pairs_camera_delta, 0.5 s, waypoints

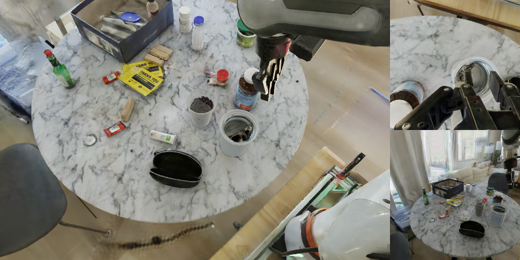R 184 -94 675, 12 70 71, -60 62 -51, 28. Camera 844, 0 -45 -89

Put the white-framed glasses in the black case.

position x=-69 y=+52 z=+84 rotation rx=+8.4 ry=+2.2 rz=-26.9 grip=-1
